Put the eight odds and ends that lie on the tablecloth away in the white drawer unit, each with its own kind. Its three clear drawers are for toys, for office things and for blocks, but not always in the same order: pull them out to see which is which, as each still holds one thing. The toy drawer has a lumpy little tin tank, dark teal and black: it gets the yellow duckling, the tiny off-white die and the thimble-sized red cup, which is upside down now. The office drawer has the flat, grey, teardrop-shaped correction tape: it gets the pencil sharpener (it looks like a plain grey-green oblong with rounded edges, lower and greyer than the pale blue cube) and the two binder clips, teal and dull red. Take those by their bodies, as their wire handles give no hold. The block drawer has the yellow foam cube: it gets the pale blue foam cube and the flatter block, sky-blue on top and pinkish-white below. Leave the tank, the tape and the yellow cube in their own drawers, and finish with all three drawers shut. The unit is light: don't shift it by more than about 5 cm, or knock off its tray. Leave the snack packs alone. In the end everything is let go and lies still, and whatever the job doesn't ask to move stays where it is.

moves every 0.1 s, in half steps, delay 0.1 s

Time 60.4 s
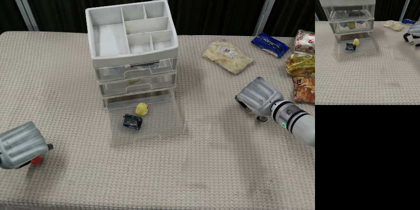C554 R571673368499600500438499579042e600577289 L423667332491599511578500563021e397564298

L498436500
L500462500
L500486500
hold
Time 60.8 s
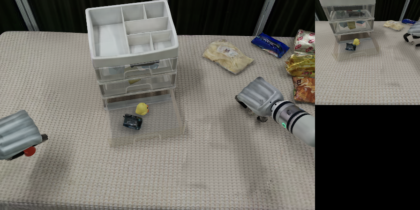C554 R571673368499600500438499579042e600577289 L423659332492599511578500563021e397556299

hold
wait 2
R500500498500500500470 L514496505500508500500
R500500498500500500470 L531494513500512500500
R498500500500500500491 L561488525502524500500
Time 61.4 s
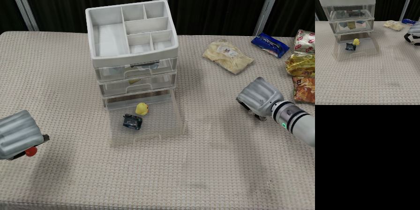C554 R571673367499600500438500579014e600577289 L426658333492599511581500559021e399555301

L586482534502534498500
L610478543502542498500
L618480545502544500500
R498474500 L624486544502542502500
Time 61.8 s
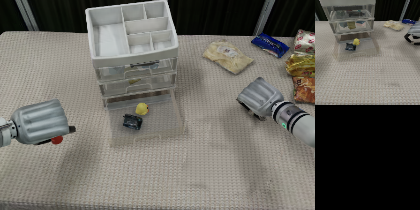C554 R572673367499600500438500579014e601575289 L446654340497599513593498536021e410551308

R498450500 L622492544500540502500
R504434506 L624494542498538504500
R504436504 L624496544500536508500e581492526
R502462502 L626498544503534514500e589492520
